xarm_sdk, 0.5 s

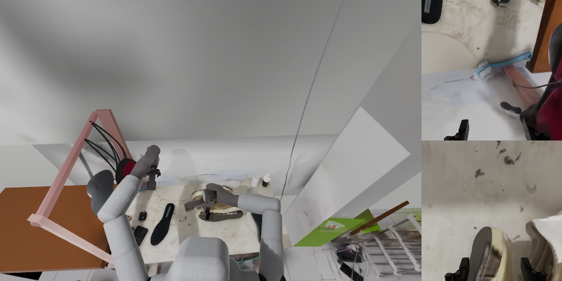R 415 9 77, 0 15 -99, 98 20 3, 66. L 578 344 288, 16 34 -93, -15 94 31, 70. Camera -63 -34 1227, 71 -1 -71, -3 -100 -2
right.set_servo_cartesian([415.3, 8.8, 76.9, 178.1, -8.2, 101.8])
right.set_gripper_position(799)
left.set_servo_cartesian([577.7, 343.6, 287.8, 161.3, 11.7, -174.7])
left.set_gripper_position(846)

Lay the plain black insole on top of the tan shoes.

right.set_servo_cartesian([412.2, 9.0, 78.1, 178.6, -8.3, 101.8])
right.set_gripper_position(848)
left.set_servo_cartesian([577.7, 343.7, 287.8, 161.3, 11.6, -174.8])
left.set_gripper_position(848)
